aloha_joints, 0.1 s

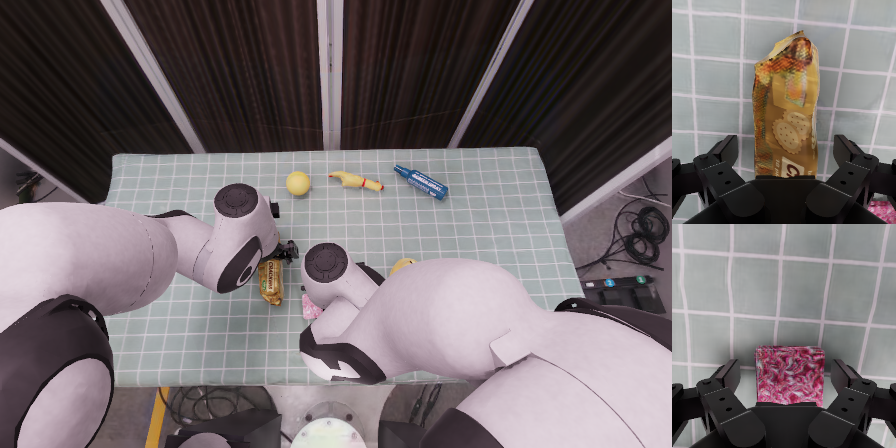R joints 20 21 14 -144 -20 164 87, 362 27 7, 1 0 -100, -98 -18 -1, 80. L joints 13 16 -20 -146 17 160 -77, 441 180 32, -1 0 -100, 19 -98 0, 85. Camera 189 -4 894, 39 4 -92, 9 -100 0
[0.235, 0.284, -0.345, -2.552, 0.291, 2.801, -1.347, 1.00, 0.354, 0.374, 0.238, -2.510, -0.340, 2.861, 1.510, 0.94]

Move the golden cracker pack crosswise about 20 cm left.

[0.235, 0.284, -0.345, -2.552, 0.291, 2.801, -1.347, 0.95, 0.355, 0.374, 0.237, -2.510, -0.341, 2.862, 1.511, 0.94]
